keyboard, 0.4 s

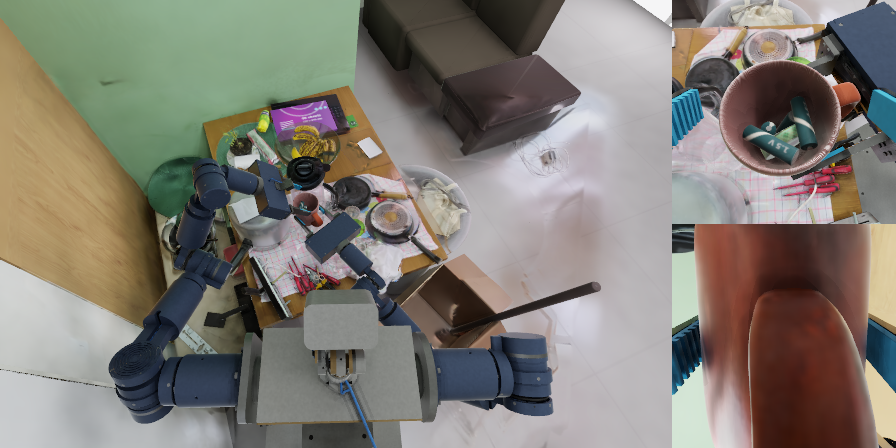R -75 950 580, -67 2 74, -74 -2 -67, 74. L -87 875 577, 67 71 21, 30 -1 -95, 91. Camera 1288, 1 87 49, 100 -2 0

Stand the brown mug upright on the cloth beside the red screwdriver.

R> a8 r27 s6 q6 j1 x41
